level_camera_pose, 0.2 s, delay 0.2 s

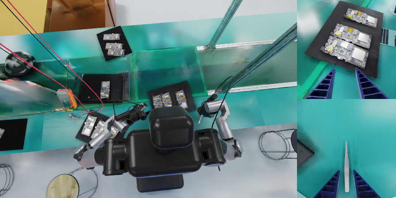R 416 1263 264, 2 100 6, 92 0 -39, 27. L -11 1173 297, 68 55 49, 59 0 -81, 41. Camera 1288, -1 95 30, 100 1 0
R604816316502600506592500461027 L497793324568555549559500419041

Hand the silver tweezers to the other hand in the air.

R604819316501600504592500461000 L497793324568554549559500419040
